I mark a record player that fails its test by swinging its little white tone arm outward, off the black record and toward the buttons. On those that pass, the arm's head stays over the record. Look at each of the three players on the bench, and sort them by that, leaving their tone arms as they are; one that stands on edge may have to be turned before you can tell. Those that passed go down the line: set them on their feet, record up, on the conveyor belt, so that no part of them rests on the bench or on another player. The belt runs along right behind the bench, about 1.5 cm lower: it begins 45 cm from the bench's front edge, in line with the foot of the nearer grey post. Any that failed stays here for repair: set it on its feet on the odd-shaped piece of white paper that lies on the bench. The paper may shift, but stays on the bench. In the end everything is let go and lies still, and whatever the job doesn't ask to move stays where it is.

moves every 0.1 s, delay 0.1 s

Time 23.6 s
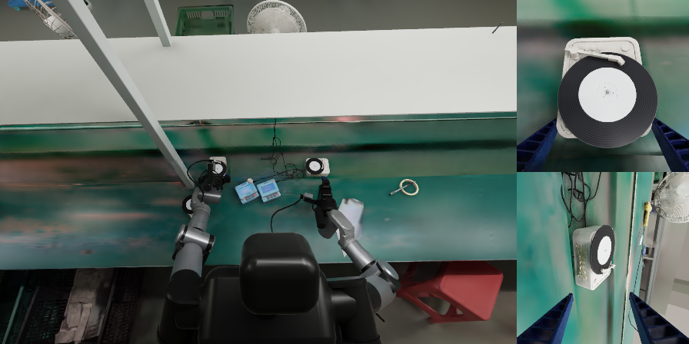C564 R577789376499550586499414550065e598730257 L437809397499568573600500501102e438724290

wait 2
L500498497
L500495495
L499490488
L500485484
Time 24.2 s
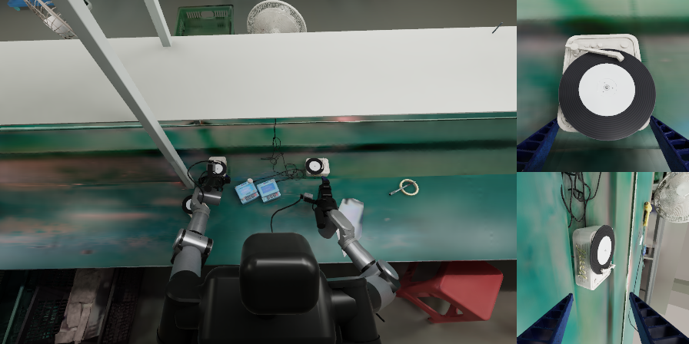C564 R577789376499550586499414550065e598730257 L438807395499568573600500501103e434729285

L499481475500498500500
L499477469500497500500
L499478467500496499500
L498480468500496499500
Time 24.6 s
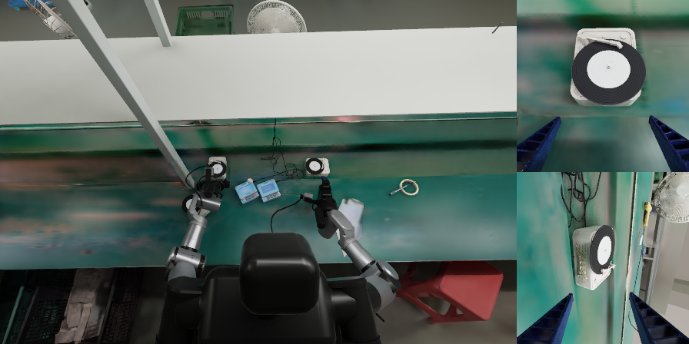C564 R577789376499550586499414550065e598730257 L437801384497569572600500505103e428736272

L497482469500495499500e488508471
L496483468499494500500e490506473
L498485467498495500500
L499485467499495499500
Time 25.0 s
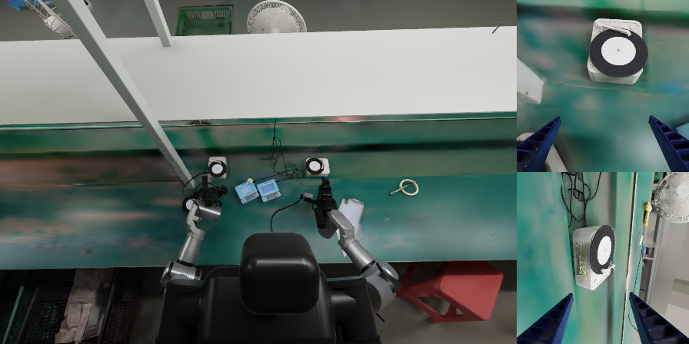C564 R577789376499550586499414550065e598730257 L435793369491571570599500514103e425740259

L499489478500496499500
L498490478499495499500
L497488471498493500500
L496488466498492499500
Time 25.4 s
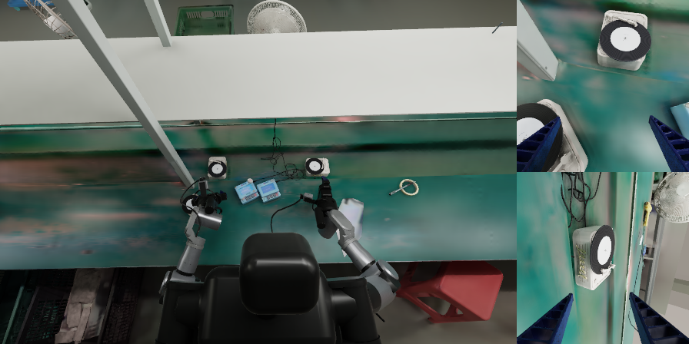C564 R577789376499550586499414550065e598730257 L434789360486572568598499521103e424742252

L499491477499495499500
L497494476499493499500e497500486
L495495469498490499500e498500484
L496496467497491500500
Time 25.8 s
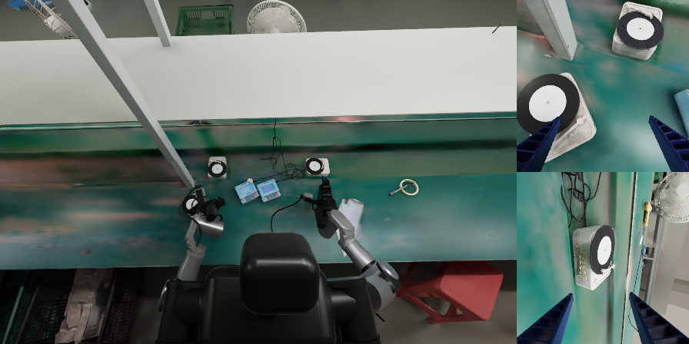C564 R577789376499550586499414550065e598730257 L432785347478574564594499534103e426743244

L495503470497487499500
L493510470496484498500
L496509480497490498500e499500495
L496513491498492499500e495499503
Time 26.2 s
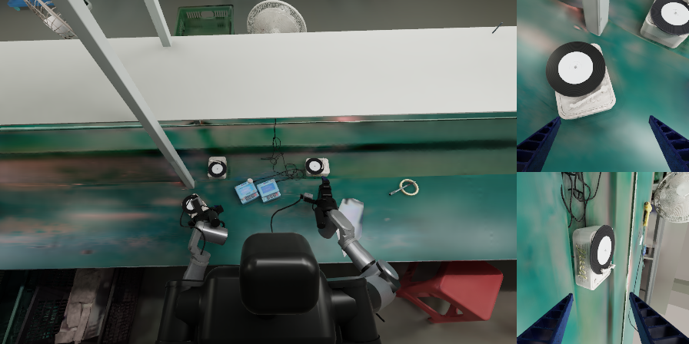C564 R577789376499550586499414550065e598730257 L430787337470577556587498549103e429744240

L495518495497491500500
L496520496497491499500
L498513498498493499500
L497510500499495500500e493498509
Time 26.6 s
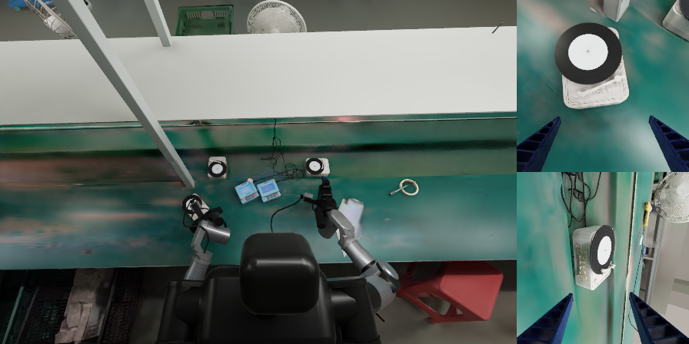C564 R577789376499550586499414550065e598730257 L427794334464579549579499561103e429744241

L498509501499496500500e489497511
L498509501499497500500
L500507501499498500500
L499506501499498500500
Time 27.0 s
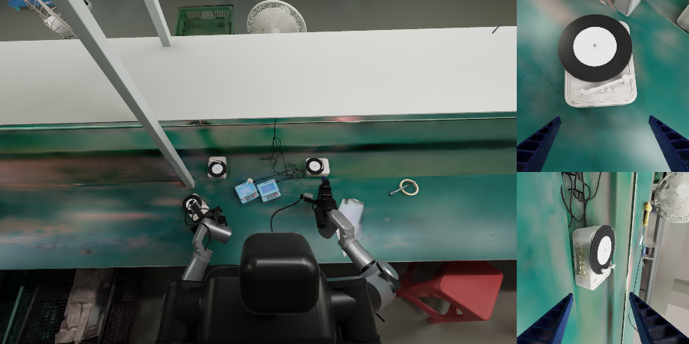C564 R577789376499550586499414550065e598730257 L426798334461580545576500565103e427743244

L499506502500497500500e495498508
L498506502500497500500e493497508
L499506501499499500500
L500503501
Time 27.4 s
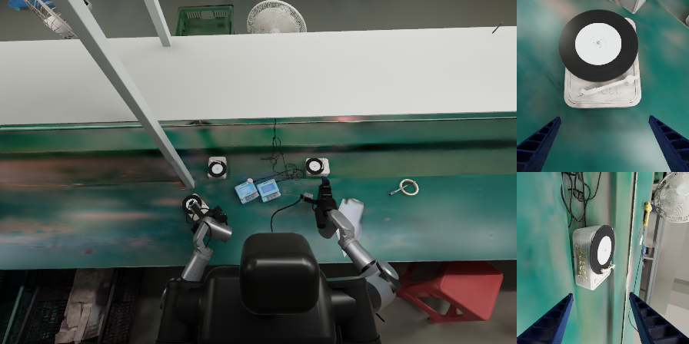C564 R577789376499550586499414550065e598730257 L426800334460581543573500568103e427743246

hold
hold
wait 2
L498502502
L496504504
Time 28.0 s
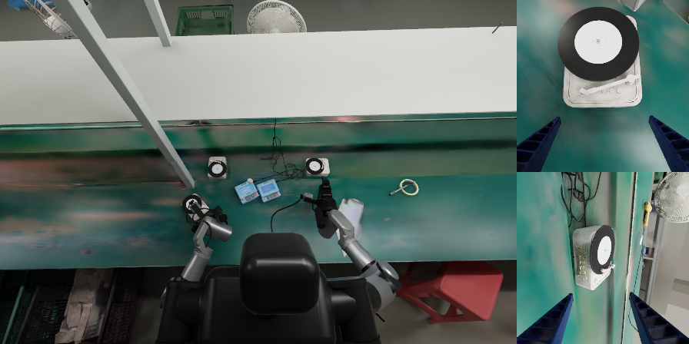C564 R577789376499550586499414550065e598730257 L426801335460581543574500568103e426743247

L492508506
L490510509
L488512510
L488512511e493496512
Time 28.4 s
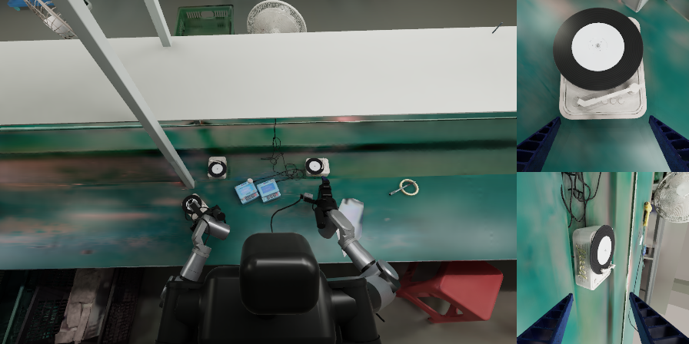C564 R577789376499550586499414550065e598730257 L423804337460581544574500568103e426743248

L489511510e493496512
L491510509
L496507505500499500460
L498502501500499500460
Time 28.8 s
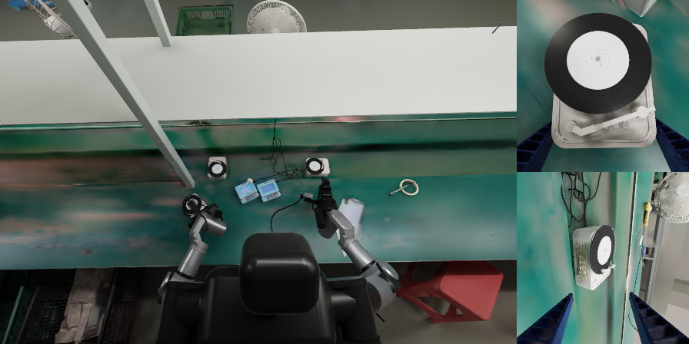C564 R577789376499550586499414550065e598730257 L419808341460581543573500568100e424742251

L500500501500500500460
L500500501500500500460
L500500500500500500460
L500497500
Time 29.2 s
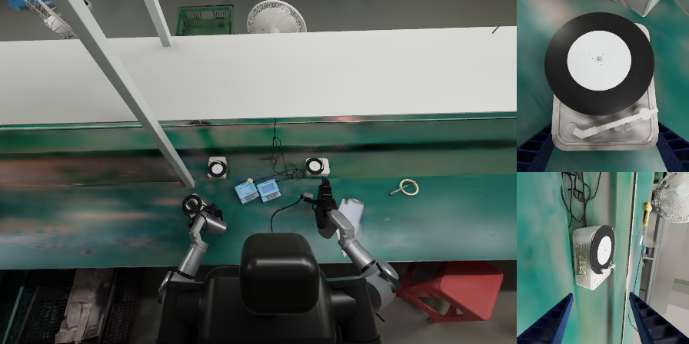C564 R577789376499550586499414550065e598730257 L419808341460581543573500568097e424741252

L500495500
L502488496
L502483492
L505481488
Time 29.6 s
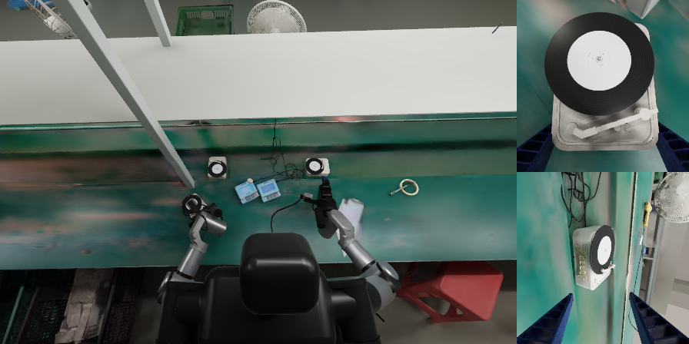C564 R577789376499550586499414550065e598730257 L420806340460581543573500568097e423741251

L506480484
L504487490
L502495497
hold
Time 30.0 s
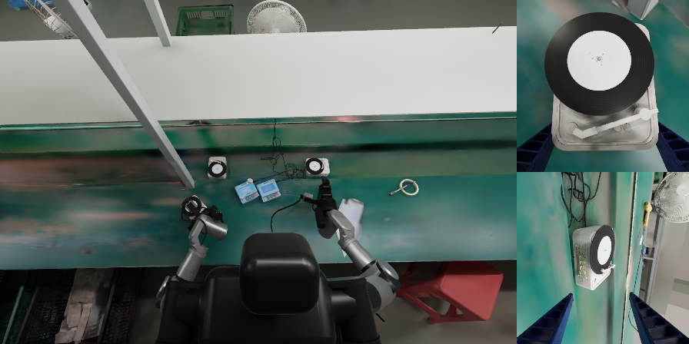C564 R577789376499550586499414550065e598730257 L421800336460581543573500569097e423742248

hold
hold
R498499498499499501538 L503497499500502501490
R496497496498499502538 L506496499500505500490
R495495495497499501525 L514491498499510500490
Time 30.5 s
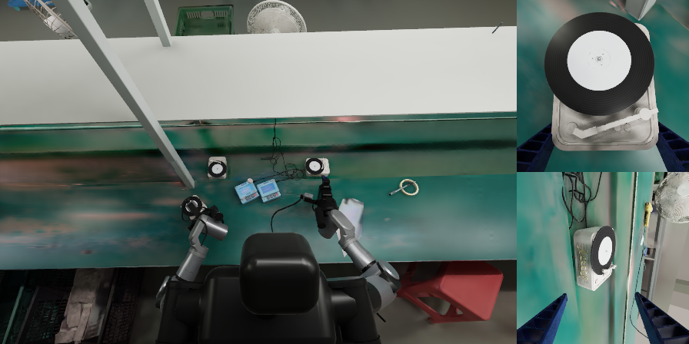C564 R577789375498551586500414551098e599728257 L423799335461581544575500566097e422741247

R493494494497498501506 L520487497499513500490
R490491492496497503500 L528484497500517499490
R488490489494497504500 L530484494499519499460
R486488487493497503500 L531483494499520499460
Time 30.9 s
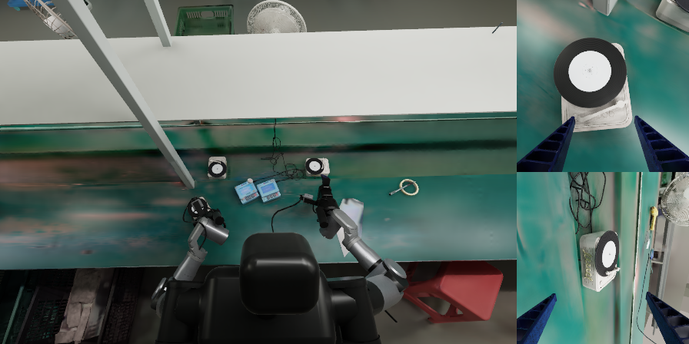C564 R574787372495556582502418557103e603725258 L431793335471581550587501550062e419740246

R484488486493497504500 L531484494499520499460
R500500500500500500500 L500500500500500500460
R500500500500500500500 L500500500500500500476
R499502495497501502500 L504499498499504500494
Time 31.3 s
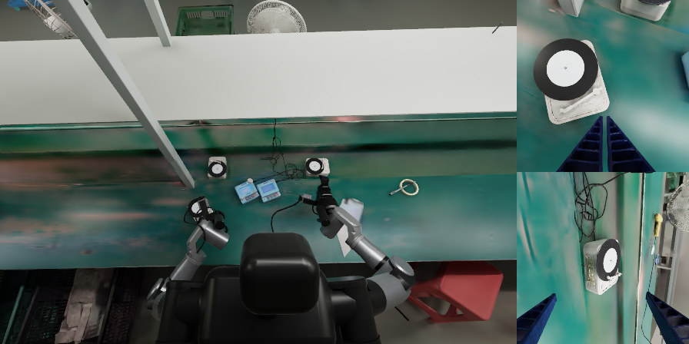C564 R572785369491561579503421561103e607721259 L438790334479582554593500536004e416739245

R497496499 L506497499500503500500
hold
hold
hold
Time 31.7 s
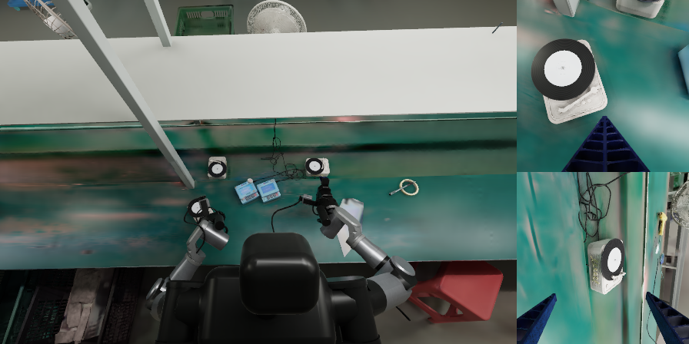C564 R571785368491562578505422562103e607720259 L439789333480582554594501533000e416739245

hold
L500502498500498500540
L499504497500497500540
L497508493500493500540
L495512489500490500540
L494515487499490500540
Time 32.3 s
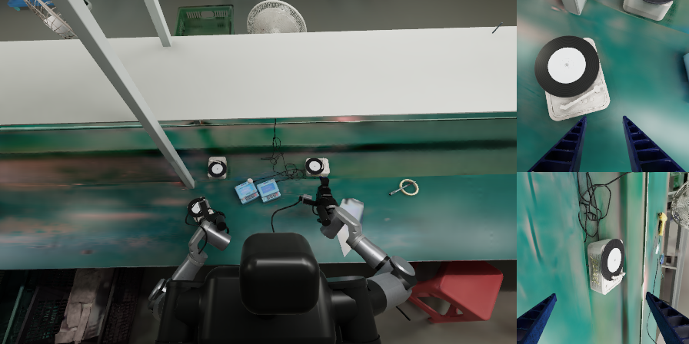C564 R571785368491562578505422562103e607720259 L438790332476581554592500540050e418740244

L492515488499490500540
L495510492500493500529
L496510495500495500515
L494510496500495500505
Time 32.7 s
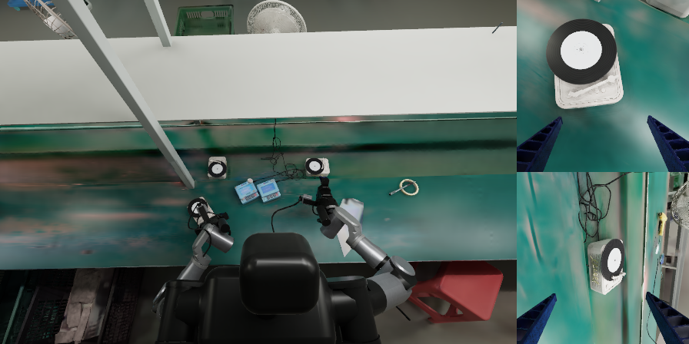C564 R571785368491562578505422562103e607720259 L436795329470581551586500551101e421741241

L493510496499495500500
L495507497500497500500
L496505498500497500500
L496506497
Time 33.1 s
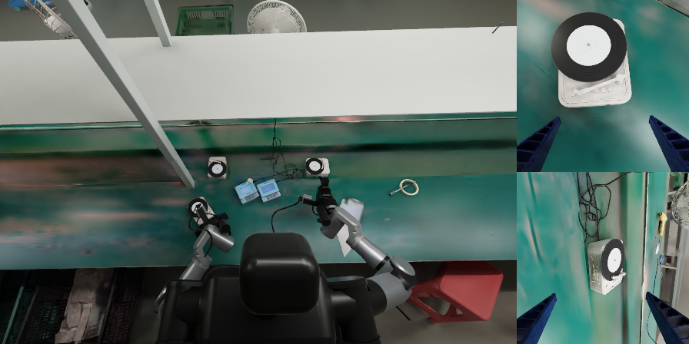C564 R571785368491562578505422562103e607720259 L434798328467581549583500556103e422742240

L495506498500497500500
L494506498500497501500
L495507498500497501500
L497504498
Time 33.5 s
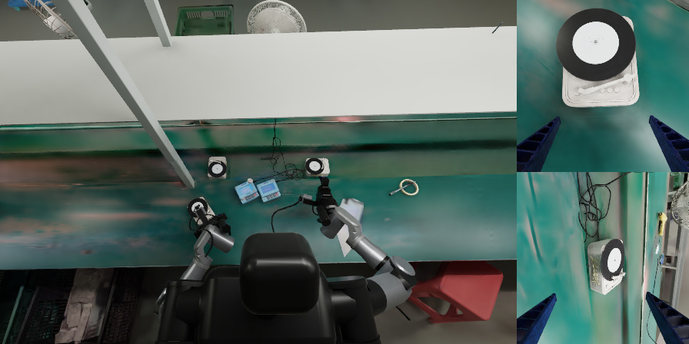C564 R571785368491562578505422562103e607720259 L432800328465581548581500559103e423742240

L499502498
hold
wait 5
L499502502
L497504504
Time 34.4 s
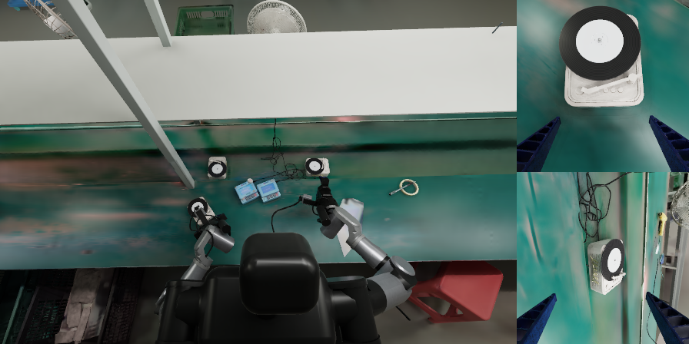C564 R571785368491562578505422562103e607720259 L432801327465581547581500559103e423742240

L494508508
L491510512
L489512513
L489512513
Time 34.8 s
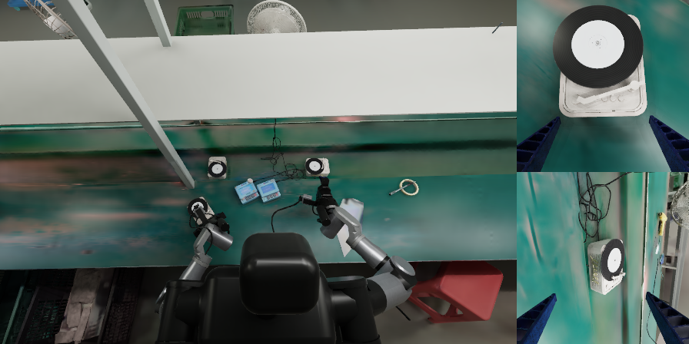C564 R571785368491562578505422562103e607720259 L429805331465581547581500559103e423742242

L490511512
L491510511
L494505507500499499460
L497501503500499499460
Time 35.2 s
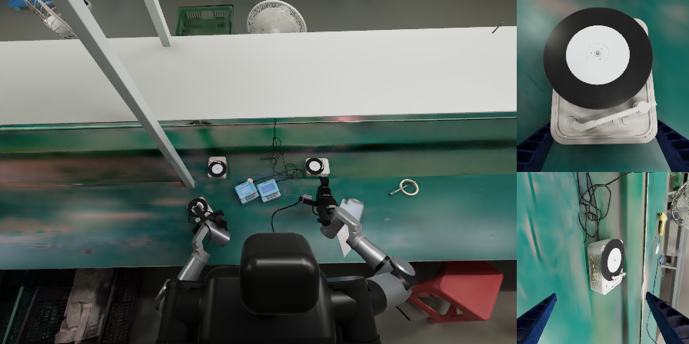C564 R571785368491562578505422562103e607720259 L426809334465581547580500559097e423742244

L498499502500500500460
L498499502500500500460
L498499502500500500460
L498495502
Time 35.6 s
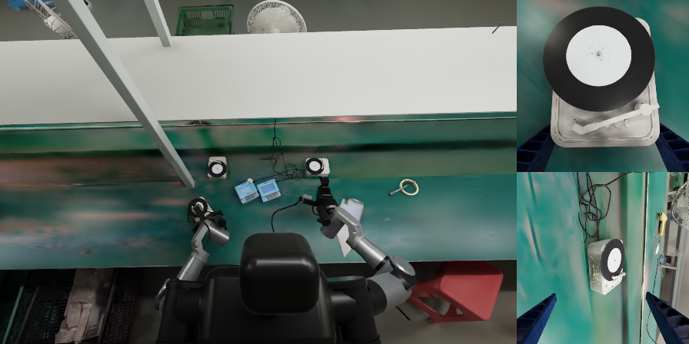C564 R571785368491562578505422562103e607720259 L426809334465581547580500559097e422742245

L498490502
L499478502
L500469503
L500478504
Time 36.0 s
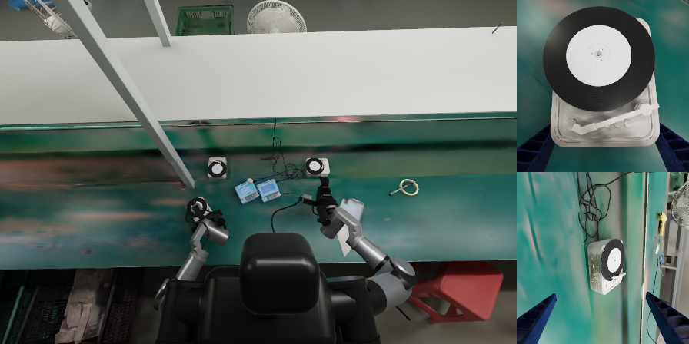C564 R571785368491562578505422562103e607720259 L426804334465582546580501560097e421741245

L499491505
L499498502
L499498502
L499498502
L499498502
L499498502
L499498502
L499499501
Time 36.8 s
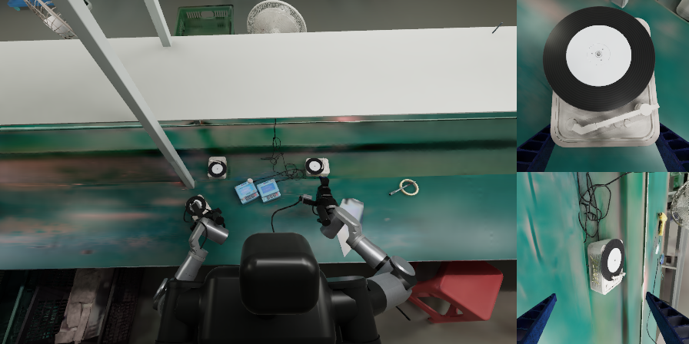C564 R571785368491562578505422562103e607720259 L426800335465581547580500559097e421741245

L500499501
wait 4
R499500498499499500500 L503498499500502500490
R497501497 L506496499500504500490
R497501496498499501500 L514492497499509500490
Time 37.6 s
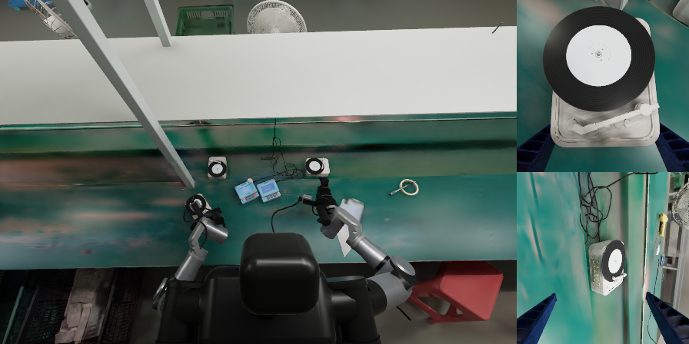C564 R571785367490562578504422563103e608720259 L427799335466581548581500558097e420741245

R496502495497499501500 L520489495499513500490
R495502493496498502500 L526485495499516499490
R492503491495498503500 L529484494499518499490
R491503490495498503500 L530483495499519500490
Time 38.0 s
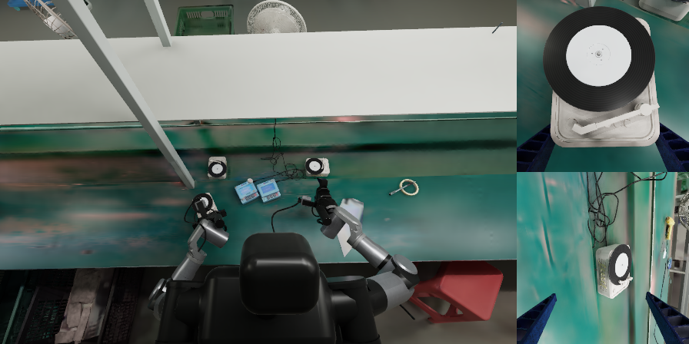C564 R568786364487567573506427568103e609718260 L437793334478582553593500538097e416739245

R489504489494498503500 L530484494499519500490
R489505487493497503500 L531485495499519499490
R488504486492497504500 L532486495499520499490
R487505485492497504500 L531489495499520499490
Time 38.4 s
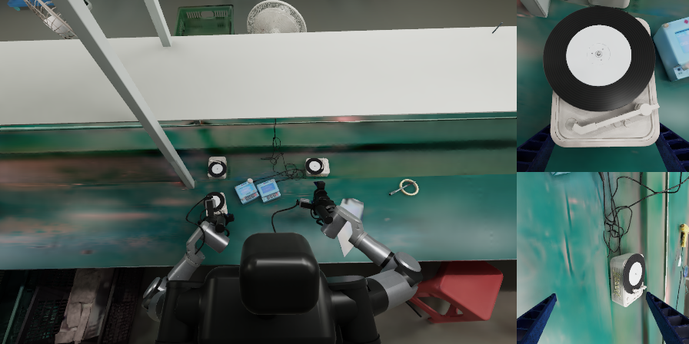C564 R564788360481572567507433574103e611715262 L447788332492583555599500514097e413737246

R487505486492497504500 L531491496499519499490
R487505485492497504500 L530494496499519500490e498498506
R488504486492497504500 L530495496500520500490e498498506
R487505485492497504500 L528498496500519499490
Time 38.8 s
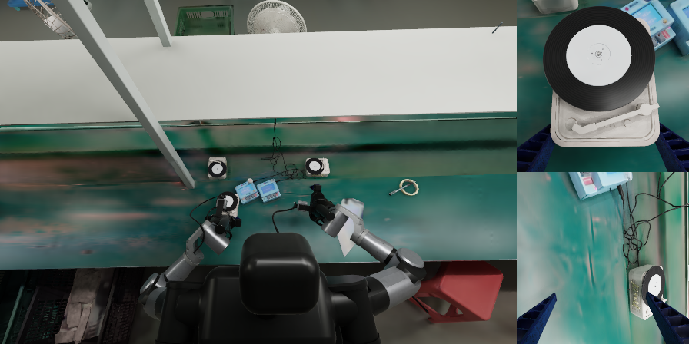C564 R557791352473579555508445583103e612711264 L461784330510584554598500482097e410735249

R488505485492497504500 L525500496500519499490
R487505485492497504500 L522503496500519499490
R488505486492497504500 L520505496500519499490
R489506486492497504500 L519505497500519499490
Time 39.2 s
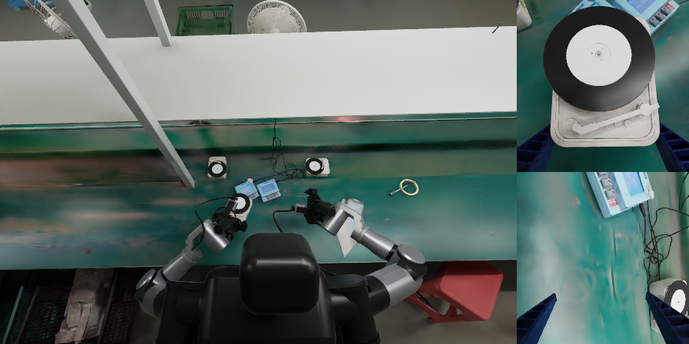C564 R551793346465583544507456589103e612709267 L470785328525583549589499455097e407732252

R490506486492498504500 L519505497501519499490
R489505486492498504500 L518507497501519499490
R489505486492497504500 L519509496500519500490
R489506486492497504500 L519510497500518500490
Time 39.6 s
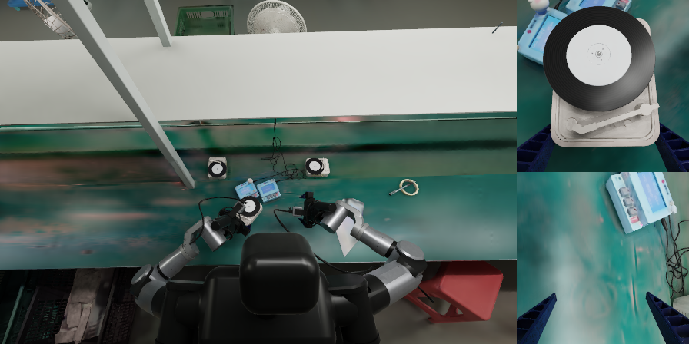C564 R545795339458585532506467594103e612708269 L478787327539583541573499432097e404729257

R489506486492498504500 L519510497500518499490
R488506486491498504500 L518512496500519499490
R488506486491497504500 L518512497500519499490
R489506487492498504500 L519512497500518500490
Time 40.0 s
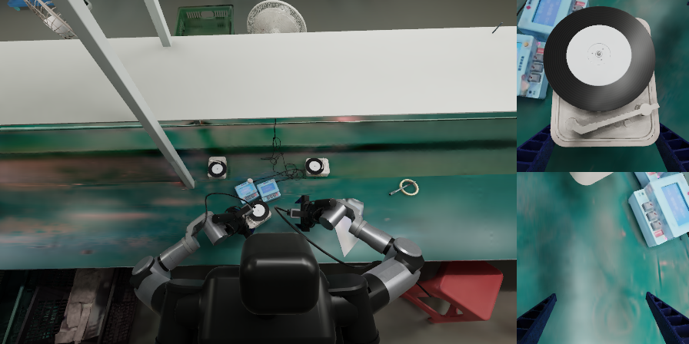C564 R540796334452585521504478597103e611708272 L485791325549582530554499416097e404727262

R489506486492498504500 L518513497501518500490
R489506486492498504500 L520514496500519499490
R490506488493498504500 L517514497500517499490
R495504493496499502500e498498506 L511509499500510499490
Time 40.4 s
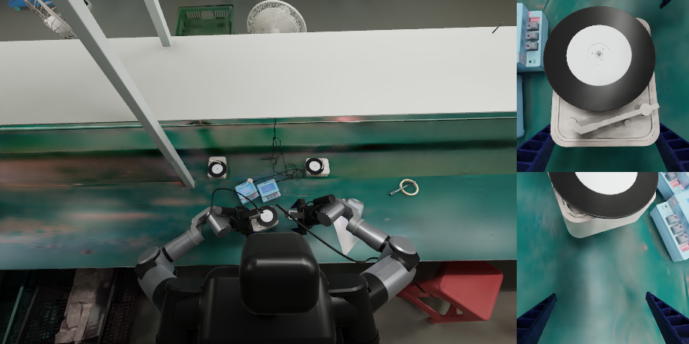C564 R535798328446584510501489599103e608710273 L493796324556581516529500404097e407726270

R497503495497499501500e499496507 L509508498499508500490
R497502496497499501500 L510508497500509500490
R497503496497500501500 L510507498500509500490
R498502496498500501500 L507506498499507499490
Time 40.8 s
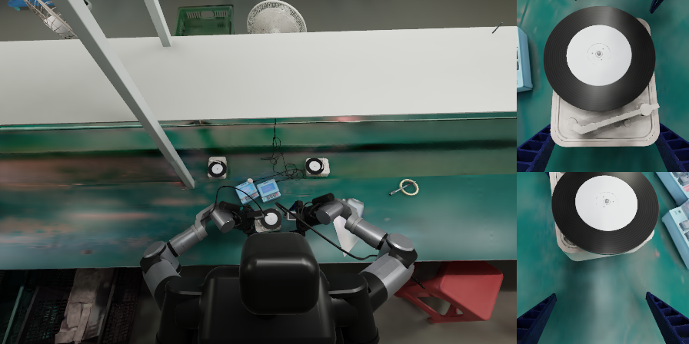C564 R533799325444583505500494600103e607710275 L497799323558581509515500401097e411726274

R498502496498499501500 L506505499499505499490
R498503496497499501500 L505505499500504500490
R498503497 L506504498500505500490
R498502497498500501500 L506504498499505500490
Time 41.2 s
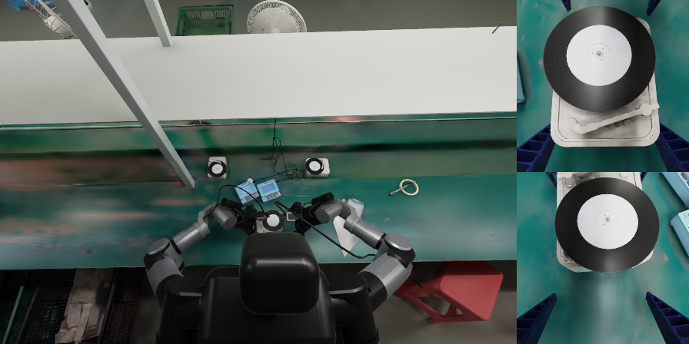C564 R531800323442582501498498600103e606711276 L499801323558581504506500400097e414726276

R497502496497500501500 L506504498499505500490
R499501498 L504503498
L501502498
L500501499
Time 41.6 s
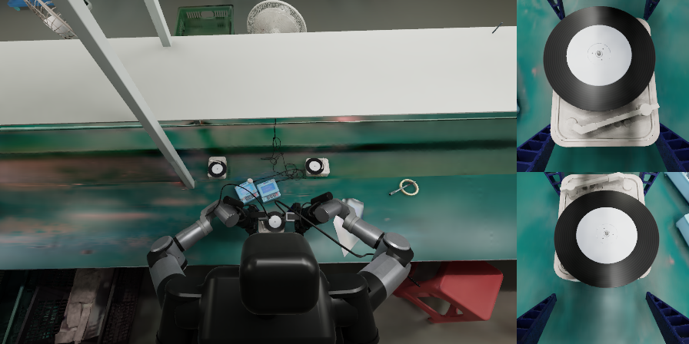C564 R530800322442581499498500600103e606711276 L501802322558581501501500400097e416727278

hold
hold
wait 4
L501503499
L501506500
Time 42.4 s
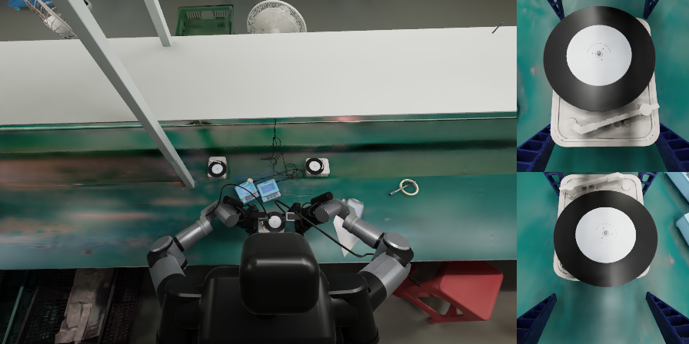C564 R530801322442581499498500600103e606711276 L501802322559581500501500400097e416727278

L500510500
L499511499
L499510498
L499508499
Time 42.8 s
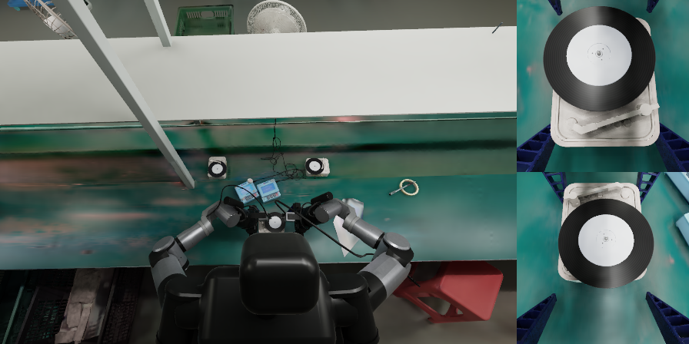C564 R530801322442581499498500600103e606711276 L501806322559581500501500400097e417727278

L500507499e498497503
L500507499e498496503
L498507500
L499506501
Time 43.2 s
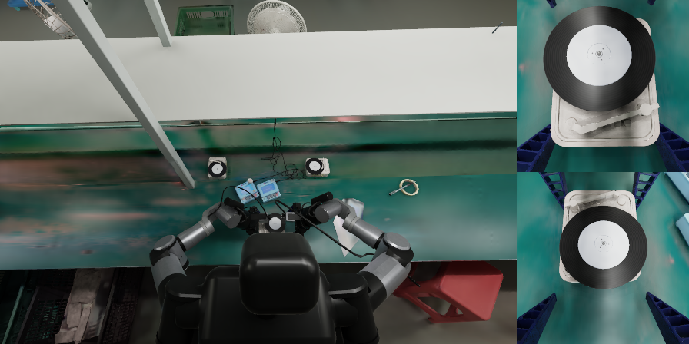C564 R530801322442581499498500600103e606711276 L501808322559581500501500400097e418727279

L500503500500499499514
L500501499500499499508
L499501499500499500506
L498501499
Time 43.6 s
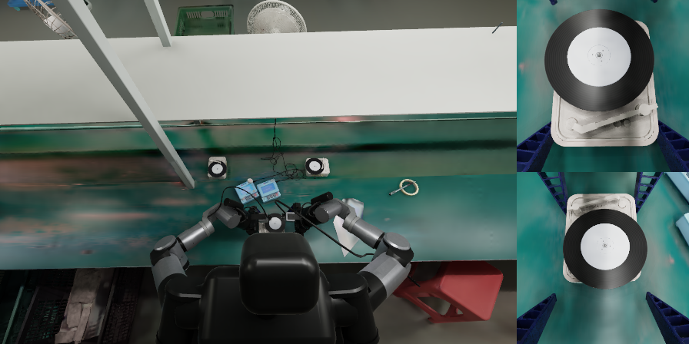C564 R530801322442581499498500600103e606711276 L502809322559580501501500400102e418728279

L498501499
L498501499
hold
hold
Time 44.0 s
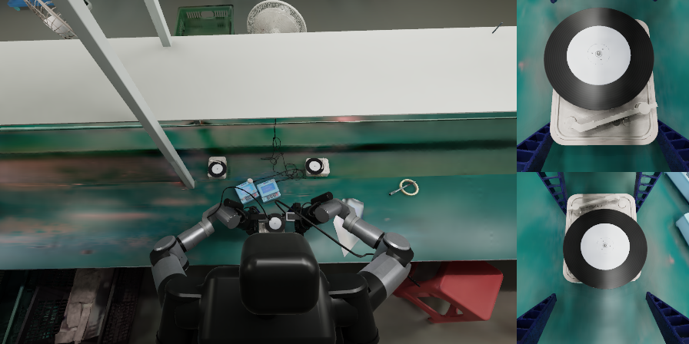C564 R530801322442581499498500600103e606711276 L501809322559581501502500400103e418728278

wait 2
R498503500 L496497500
R495505501 L492494500
R489509500 L486488500
R485512500 L483484499
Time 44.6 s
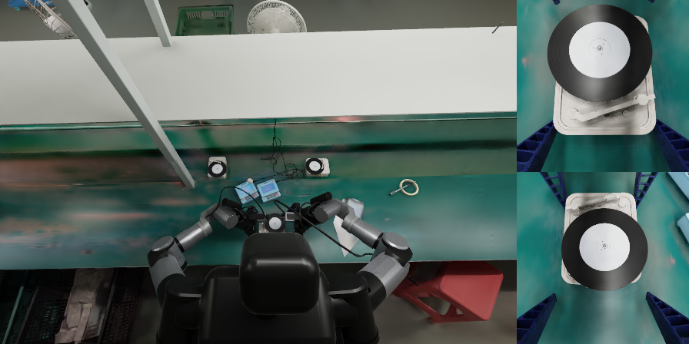C564 R529802323442581499498500600103e604712277 L499807322559581501502500400103e415726278

R484514499 L478480500
R484514500 L476479499e476482499
R486512500 L475479500e477480499
R488509499 L479481500
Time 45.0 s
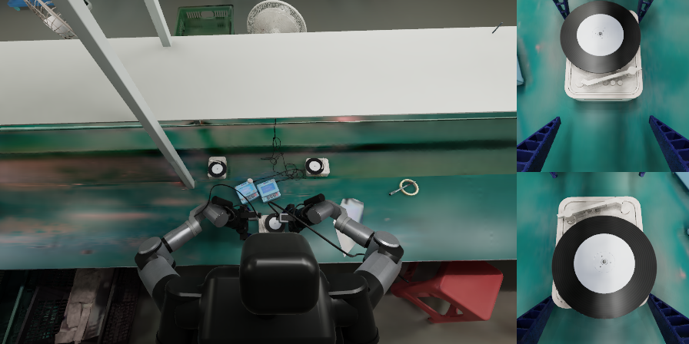C564 R523808322442581499498501600103e600716278 L488799322559581501502500400103e406720276

R492507499 L486485500
R495504500501500501460 L493493500
R498501500501500501460 L499498499
R499500500500500500460
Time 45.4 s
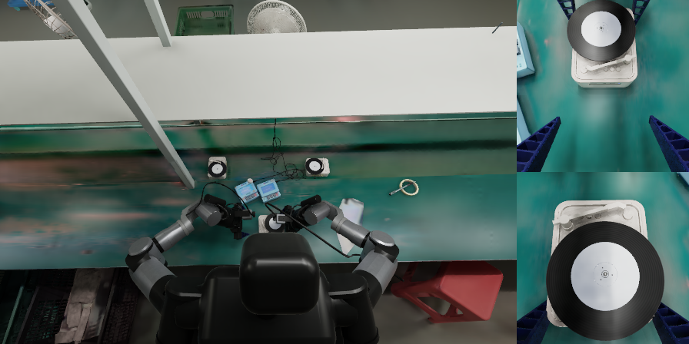C564 R521809322441581499498500600097e598718279 L484795322559581501502500400103e402717276

R499501500500500500460
R499501500500500500460
R499496499
R499491500
